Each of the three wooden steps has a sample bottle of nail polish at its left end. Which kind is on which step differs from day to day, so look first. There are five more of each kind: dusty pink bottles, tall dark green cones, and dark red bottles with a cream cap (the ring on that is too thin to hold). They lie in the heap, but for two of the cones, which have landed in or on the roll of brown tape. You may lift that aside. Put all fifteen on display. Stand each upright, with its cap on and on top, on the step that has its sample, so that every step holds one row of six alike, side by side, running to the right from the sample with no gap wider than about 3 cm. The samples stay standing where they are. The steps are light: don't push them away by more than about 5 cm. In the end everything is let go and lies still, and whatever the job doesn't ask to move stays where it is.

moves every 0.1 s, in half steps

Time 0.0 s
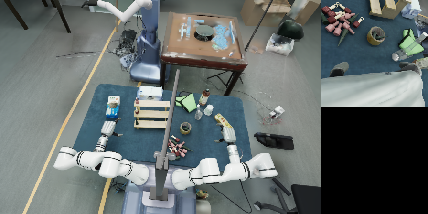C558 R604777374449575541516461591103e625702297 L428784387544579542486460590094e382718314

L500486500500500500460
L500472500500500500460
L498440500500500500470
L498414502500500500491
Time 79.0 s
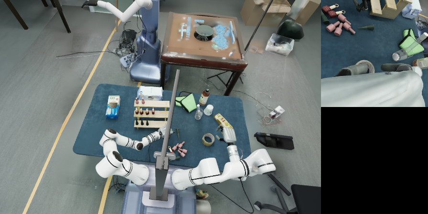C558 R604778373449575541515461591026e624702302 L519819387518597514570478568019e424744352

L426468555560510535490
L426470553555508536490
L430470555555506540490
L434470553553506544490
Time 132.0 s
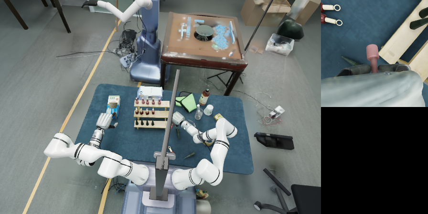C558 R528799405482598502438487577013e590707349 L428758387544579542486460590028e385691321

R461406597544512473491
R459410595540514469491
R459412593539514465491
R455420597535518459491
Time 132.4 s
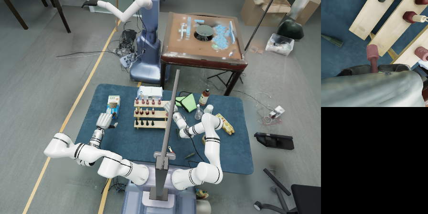C558 R522783425510595530440482578013e569701355 L428758387544579542486460590028e385691321

R455428597534520452491
R453450585530520452491
R458470577526522452491
R470502552515516467492
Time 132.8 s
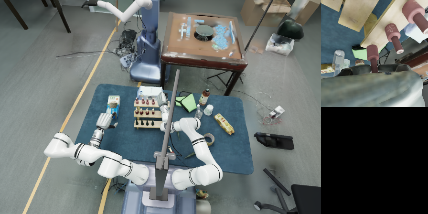C558 R514774441546577543445487582013e543705353 L428758387544579542486460590028e385691321

R476520532507510483492
R497522516503506492492
R496516504
R502504502
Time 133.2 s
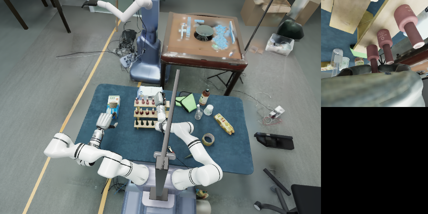C558 R512778444551574543447488584013e536712351 L428758387544579542486460590028e385691321

hold
R504498502
R504498502
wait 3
R502502500
R502504498
R500506498
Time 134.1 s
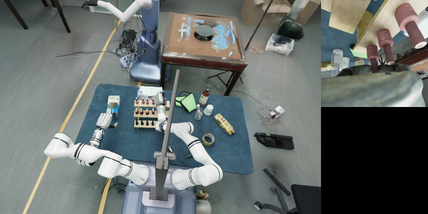C558 R513778444551574543447488584013e536713351 L428758387544579542486460590028e385691321

R500508498
R500508498
R500508498
R500510498
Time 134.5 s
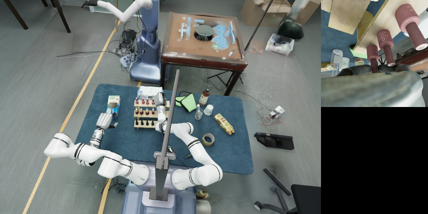C558 R513779444552574544447487584013e536714351 L428758387544579542486460590028e385691321

R500500500
R500500500
hold
hold
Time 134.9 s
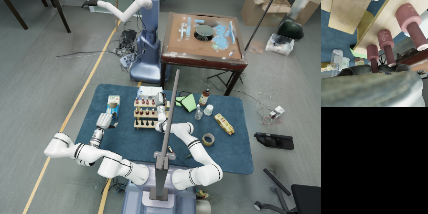C558 R513779444552574543447488584013e536714351 L428758387544579542486460590028e385691321

hold
R498500500500500500518
R498500500500500500518
R498500500500500500514
hold
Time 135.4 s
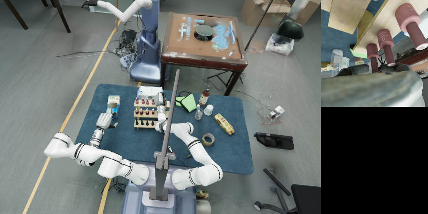C558 R513779445552574543447488584020e536713351 L428758387544579542486460590028e385692321

hold
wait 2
R496490498 L508508503
R492482493 L516516505
R502458480499496510500 L545536509499510508500
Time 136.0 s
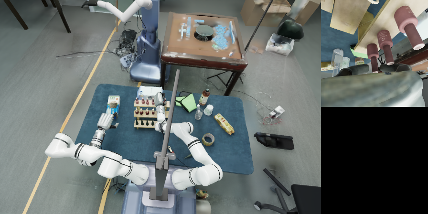C558 R512777443550575543447488584020e538710351 L430761387542580542488459591028e385695323

R513442465495492518500 L569554511499522516500
R550444454490488531508 L598566505496534522500
R576464444485484545508 L610570500496540528500
R605480436485488545505 L619568491494542528500
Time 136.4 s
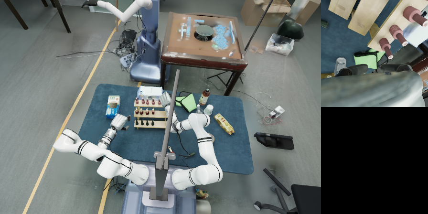C558 R520769433524589540444479580025e558693353 L449774388536588531517461591028e388702333

R607484434487492543500 L620566483492540525500
R612490430489498541500 L622562475490538523500
R616492428493502540500 L623560469490536521500
R618498427495508538500 L621560465491534519500
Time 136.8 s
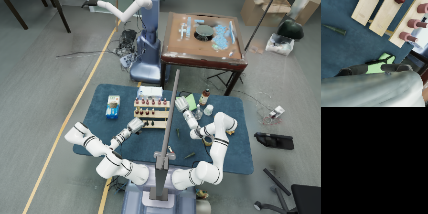C558 R541766419494594533451468581025e588689346 L473787384525595518546472584028e396709346

R618502427495512536500 L621560461489532519500
R614504424495518536500 L622560457489532519500
R614506424497522534500 L620560455487532519500
R612512422497526534500 L614564454486534521500
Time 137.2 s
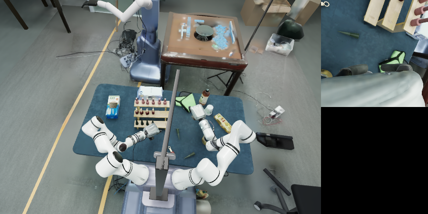C558 R563767404473590533471460587025e607692334 L496799376513599507567486572028e414715359

R612516422497528534500 L614566454488534523500
R610520420497528534500 L610570450488534525500
R608524418497528534500 L608572448486536525500
R608528420496528532500 L588572454488532523500
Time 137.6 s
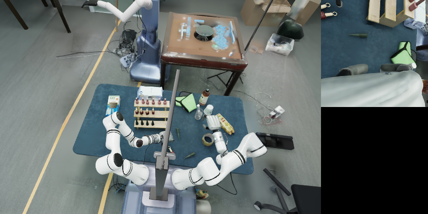C558 R583771389457582538499458591025e618698319 L518813367496600498584504555028e439717367

R608532420496526532500 L573570459489526519500
R596530427498516522500 L542554471493516512500
R585530434499510512500 L519536483498508506500
R553520456500504506500 L504518494
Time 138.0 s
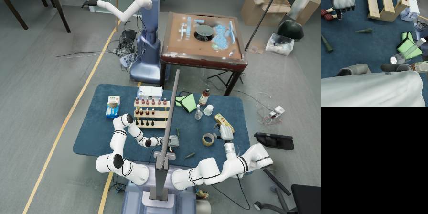C558 R601777376449575542516460590025e623702308 L525823362489599494588513546028e451720366

R534514472 L502506496
R513504487
R507502492
hold
